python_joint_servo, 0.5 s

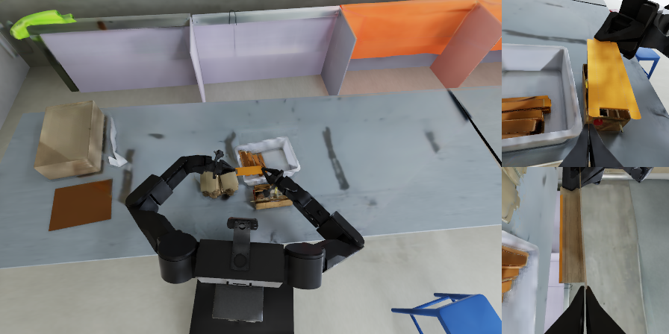R joints -31 39 47 -106 41 8 -6, 467 -66 233, 61 79 -1, 0 1 100, 1. L joints 55 -40 -63 77 76 -51 -26, 467 82 213, 6 -94 -33, -98 -13 18, 0. Camera -170 -38 1333, 51 3 -86, 6 -100 1
right.servo_j([-0.544, 0.685, 0.821, -1.842, 0.716, 0.139, -0.105])
right.gripper.move(0.001)
left.servo_j([0.960, -0.699, -1.105, 1.338, 1.321, -0.895, -0.462])
left.gripper.move(0.000)

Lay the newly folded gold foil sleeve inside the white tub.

right.gripper.move(0.000)
left.gripper.move(0.025)
